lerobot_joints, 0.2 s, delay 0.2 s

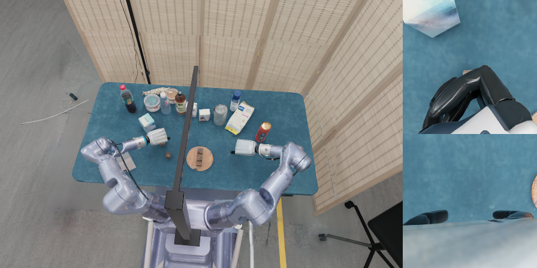R joints 53 -72 -19 -52 -127 78 10, 369 -230 107, 0 0 -100, 5 100 0, 62, tips -13 89 124, -24 140 140, -27 79 87, -39 82 70, -56 79 65. L joints -50 -85 14 -56 103 64 17, 438 234 56, 27 9 -96, 30 -95 0, 41, tips 9 95 116, 28 131 139, 30 80 88, 41 82 68, 57 79 64. Camera -170 -46 1295, 47 3 -88, 10 -100 2
{"right_j1.pos": 53.0, "right_j2.pos": -72.1, "right_j3.pos": -18.5, "right_j4.pos": -52.2, "right_j5.pos": -127.4, "right_j6.pos": 78.4, "right_j7.pos": 10.0, "right_grip.pos": 61, "right_thumb_x.pos": -13.3, "right_thumb_y.pos": 88.6, "right_thumb_z.pos": 124.1, "right_index_x.pos": -23.9, "right_index_y.pos": 139.9, "right_index_z.pos": 140.2, "right_middle_x.pos": -26.9, "right_middle_y.pos": 79.0, "right_middle_z.pos": 86.6, "right_ring_x.pos": -39.2, "right_ring_y.pos": 82.0, "right_ring_z.pos": 70.3, "right_little_x.pos": -55.9, "right_little_y.pos": 78.7, "right_little_z.pos": 64.6, "left_j1.pos": -49.8, "left_j2.pos": -85.0, "left_j3.pos": 14.2, "left_j4.pos": -55.9, "left_j5.pos": 103.0, "left_j6.pos": 63.6, "left_j7.pos": 17.3, "left_grip.pos": 40, "left_thumb_x.pos": 9.3, "left_thumb_y.pos": 94.6, "left_thumb_z.pos": 116.2, "left_index_x.pos": 27.7, "left_index_y.pos": 131.1, "left_index_z.pos": 139.4, "left_middle_x.pos": 30.3, "left_middle_y.pos": 79.7, "left_middle_z.pos": 87.8, "left_ring_x.pos": 40.8, "left_ring_y.pos": 82.4, "left_ring_z.pos": 68.3, "left_little_x.pos": 57.4, "left_little_y.pos": 78.5, "left_little_z.pos": 64.2}

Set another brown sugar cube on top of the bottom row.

{"right_j1.pos": 53.0, "right_j2.pos": -72.1, "right_j3.pos": -18.5, "right_j4.pos": -52.2, "right_j5.pos": -127.4, "right_j6.pos": 78.4, "right_j7.pos": 10.0, "right_grip.pos": 66, "right_thumb_x.pos": -13.1, "right_thumb_y.pos": 89.4, "right_thumb_z.pos": 123.2, "right_index_x.pos": -23.9, "right_index_y.pos": 139.4, "right_index_z.pos": 140.2, "right_middle_x.pos": -26.9, "right_middle_y.pos": 79.0, "right_middle_z.pos": 86.5, "right_ring_x.pos": -39.2, "right_ring_y.pos": 82.0, "right_ring_z.pos": 70.2, "right_little_x.pos": -55.9, "right_little_y.pos": 78.7, "right_little_z.pos": 64.6, "left_j1.pos": -49.8, "left_j2.pos": -85.3, "left_j3.pos": 14.3, "left_j4.pos": -55.9, "left_j5.pos": 103.1, "left_j6.pos": 63.7, "left_j7.pos": 17.3, "left_grip.pos": 47, "left_thumb_x.pos": 9.1, "left_thumb_y.pos": 95.1, "left_thumb_z.pos": 115.4, "left_index_x.pos": 27.7, "left_index_y.pos": 131.0, "left_index_z.pos": 139.4, "left_middle_x.pos": 30.3, "left_middle_y.pos": 79.7, "left_middle_z.pos": 87.8, "left_ring_x.pos": 40.8, "left_ring_y.pos": 82.4, "left_ring_z.pos": 68.3, "left_little_x.pos": 57.4, "left_little_y.pos": 78.5, "left_little_z.pos": 64.2}
